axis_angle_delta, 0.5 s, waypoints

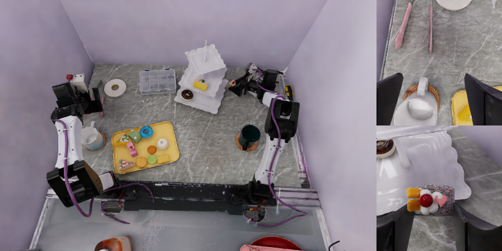R 549 -232 90, 48 86 -18, 87 -49 -2, 51. L 326 423 193, 76 13 -64, 17 -99 0, 82. Camera -161 -13 972, 46 1 -89, 4 -100 1

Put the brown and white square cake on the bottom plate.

right position: 3.3 4.2 -1.3; rotation: 0.37 -0.89 0.27 2.3; gripper: 4.0
left position: 0.0 0.0 0.0; gripper: 8.2
